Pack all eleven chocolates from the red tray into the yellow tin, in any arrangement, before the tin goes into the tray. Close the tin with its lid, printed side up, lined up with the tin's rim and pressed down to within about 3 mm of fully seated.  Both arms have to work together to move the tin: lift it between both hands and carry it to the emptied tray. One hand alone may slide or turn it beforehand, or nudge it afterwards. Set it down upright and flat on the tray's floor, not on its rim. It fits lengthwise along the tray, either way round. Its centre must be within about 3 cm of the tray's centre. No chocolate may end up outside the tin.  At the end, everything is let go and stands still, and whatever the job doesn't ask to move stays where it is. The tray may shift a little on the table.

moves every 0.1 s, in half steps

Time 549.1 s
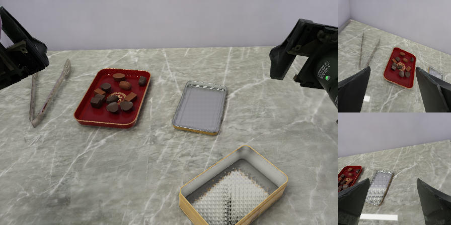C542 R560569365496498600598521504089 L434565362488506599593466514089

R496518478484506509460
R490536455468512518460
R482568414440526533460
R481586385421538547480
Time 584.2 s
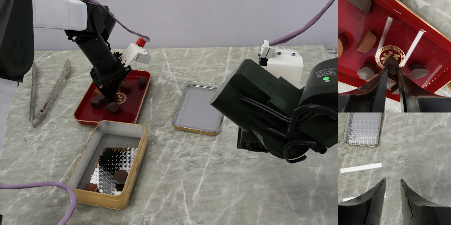C542 R541598342513558581599499485027 L461626404531594514541501409021

L500504497500500500494
L500506497499500498504
L500504497
L499506496
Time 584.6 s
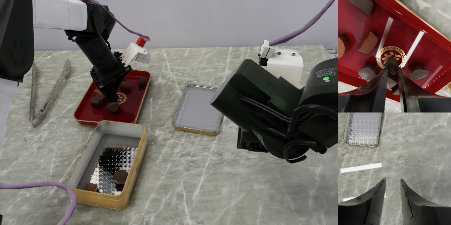C542 R541598342513558581599499485027 L461626404531594515541501409021

L500506493
L500504493
L500504493
L501504494
L500454497506502498500
L500402500516504498500
L497356482517514503500
L497310465519526506500
L496324416521540512500
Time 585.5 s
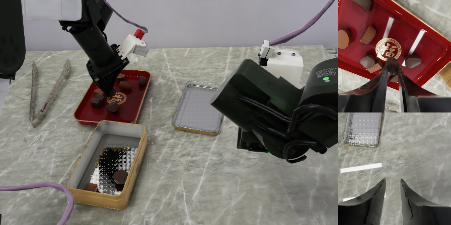C542 R541598342513558581599499485027 L461616401531594516537503407021

L499360372522552516500
L499416331520554520500
L497456318515552521500
L495474333518548522500
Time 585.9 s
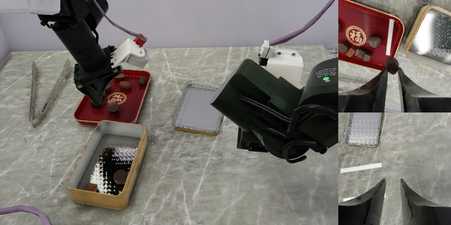C542 R541598342513558581599499485027 L461606374528595511514508401021

L493476347523546518500
L495474353524548517500
L494474351526552518500
L495518387522538514500
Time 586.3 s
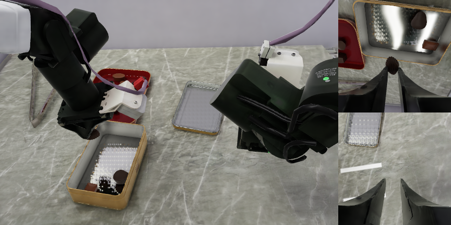C542 R541598342513558581599499485027 L461606347524596511490514402021

L496568419515524511500
L492596471497510517500
L496598508484502522500
L508562531488500518500
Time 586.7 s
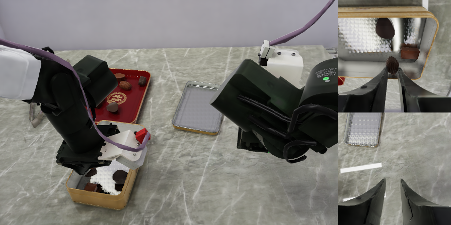C542 R541598342513558581599499485027 L459622337515599501481504402021

L508538531492500513500
L512496533505500504500
L515482531509500499500
L512480523509502499514
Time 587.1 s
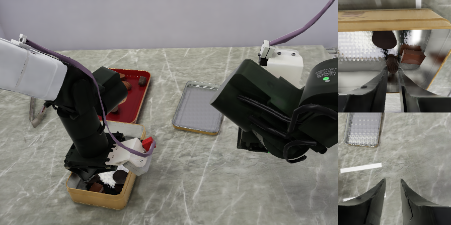C542 R541598342513558581599499485027 L460627338511599497481499402022

L509480523509500499508
L507480520507500500506
L506480518507500500500
L507480517
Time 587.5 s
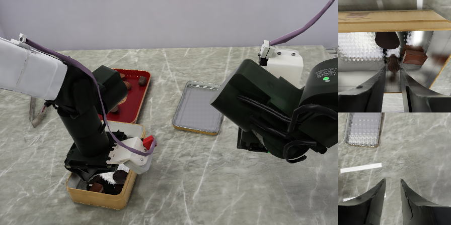C542 R541598342513558581599499485027 L460626339512599498481501402029

L506482515
L501486509
L498464501513500493500
L496440495521500485500
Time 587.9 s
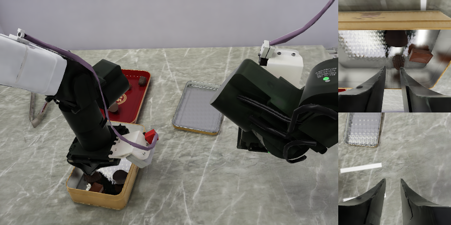C542 R541598342513558581599499485027 L461623342514599503481506402029

L498400494539500472500
L495378489551502465500
L492406530527508476517
L496440580501514487517
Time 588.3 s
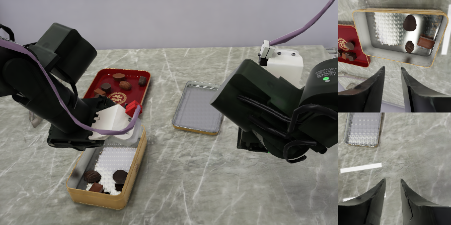C542 R541598342513558581599499485027 L461602344530591528484533407039

L502490636477520499513
L512518667472526498500
L515534662474534494500
L518524655477538489500
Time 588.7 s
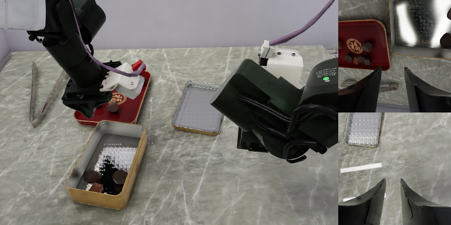C542 R541598342513558581599499485027 L461605372528595513479519404046

L520538634480534490500
L516564604479530491500
L510572552477524492500
L508562524478520494500
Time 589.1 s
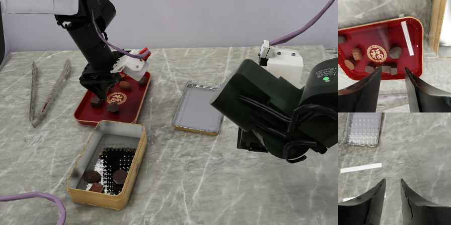C542 R541598342513558581599499485027 L463614391531595502469512406046

L506536505485514493500
L506514498491510491500
L504504492494508492500
L503502493496506491500
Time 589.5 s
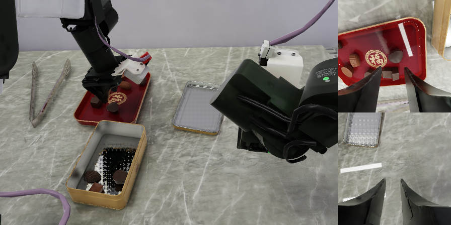C542 R541598342513558581599499485027 L464616392531595498466509407046

L504502495497504492500
L502502496497504492500
L502502496498502494500
L500502497
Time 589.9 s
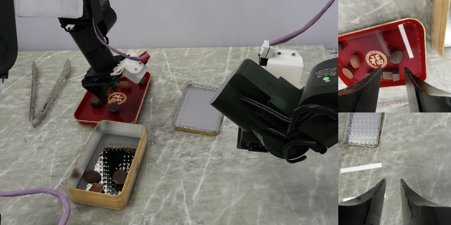C542 R541598342513558581599499485027 L464616392533594497465510407046

L500502497
L500504497
L500504497
L499504496
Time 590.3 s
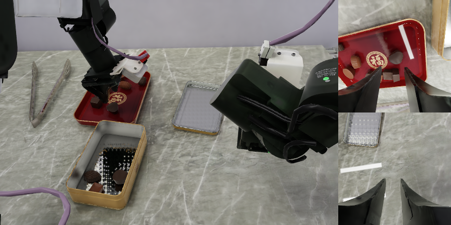C542 R541598342513558581599499485027 L464616392534594497464510407046

L498504497
L498504497
L498504497
L499504496
L499504498
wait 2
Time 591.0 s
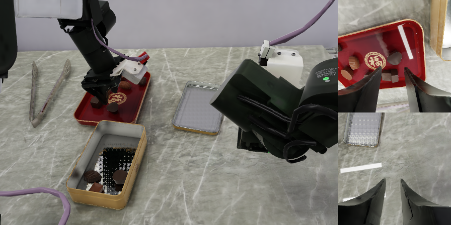C542 R541598342513558581599499485027 L464617391534594496464509407046

hold
L498514501496500501500
L496530501492500503500
L498546501488500504500
L498554504488500504500
L499546508490500503500
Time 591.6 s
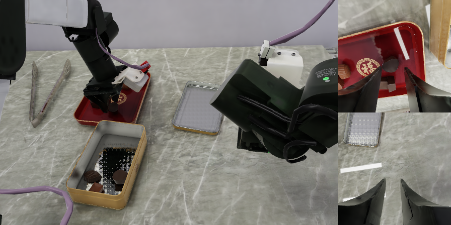C542 R541598342513558581599499485027 L463624390532594490464502407046

L499530513
L502510516
L502500516
L503496518
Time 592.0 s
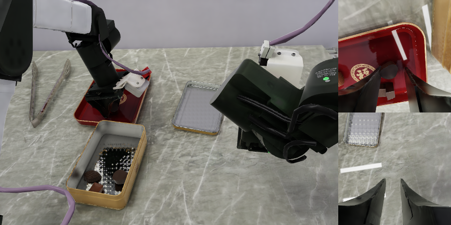C542 R541598342513558581599499485027 L463627390532594487464499407046

L502496516
L502496516503500500494
L502496516503500500494
L501496514503500500489
L499498506500500500489
